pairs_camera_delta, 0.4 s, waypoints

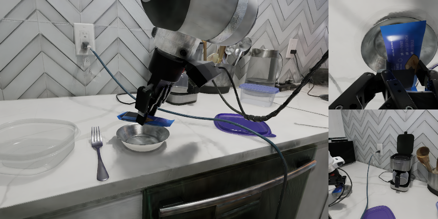R -44 18 513, -37 82 43, -43 26 -87, 39. Camera 254, 5 -95 -31

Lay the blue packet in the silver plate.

position x=-3 y=+2 z=+1 rotation rx=-0.2 ry=-0.2 rz=+0.0 grip=-39
